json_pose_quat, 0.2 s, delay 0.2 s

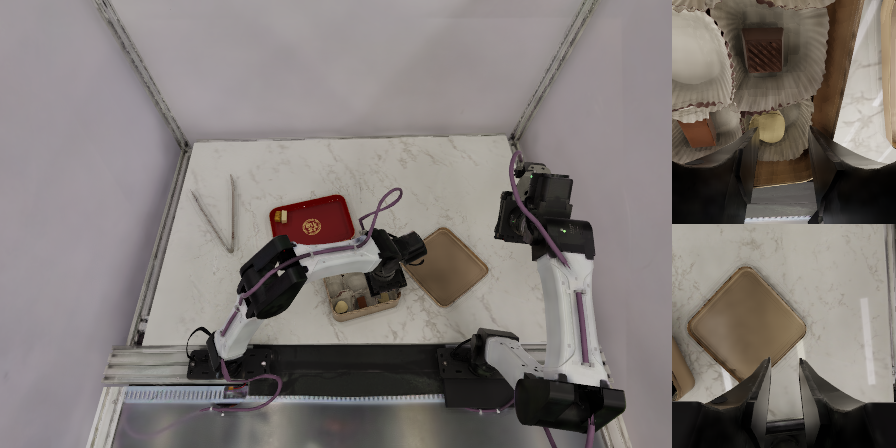R 247 -339 250, 66 -9 -75, -13 -99 0, 23. L 179 -90 44, 19 -6 -98, 25 -96 11, 40. Camera -164 13 974, 51 3 -86, 0 -100 -3
{"right": {"position": [0.247, -0.339, 0.250], "rotation": [0.024, 0.932, -0.062, 0.356], "gripper": 0.023}, "left": {"position": [0.179, -0.090, 0.044], "rotation": [0.043, 0.987, 0.129, 0.090], "gripper": 0.040}}

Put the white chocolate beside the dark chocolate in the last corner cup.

{"right": {"position": [0.247, -0.339, 0.251], "rotation": [0.024, 0.932, -0.061, 0.357]}, "left": {"position": [0.180, -0.089, 0.040], "rotation": [0.033, 0.988, 0.124, 0.089], "gripper": 0.033}}
